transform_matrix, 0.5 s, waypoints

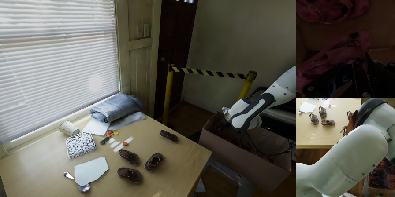R 594 -170 -18, 30 9 -95, -26 97 1, 11. Camera 176 702 754, 73 -45 -52, -51 -86 3
matrix: -0.919 -0.257 0.298 0.594 -0.241 0.966 0.091 -0.170 -0.312 0.011 -0.950 -0.018; gripper: 0.011

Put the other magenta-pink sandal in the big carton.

matrix: -0.915 -0.258 0.310 0.595 -0.246 0.966 0.076 -0.173 -0.319 -0.007 -0.948 -0.016; gripper: 0.000
